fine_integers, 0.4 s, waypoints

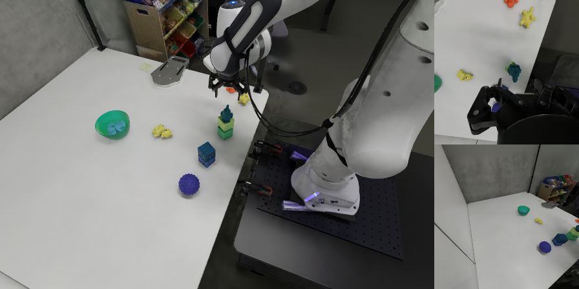R 389 -218 228, -1 0 -100, -99 -15 1, 87. Camera 216 395 838, 18 -52 -83, -94 -34 1
38886,-21768,22761,23750,-20521,-79,8724

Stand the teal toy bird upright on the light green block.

done
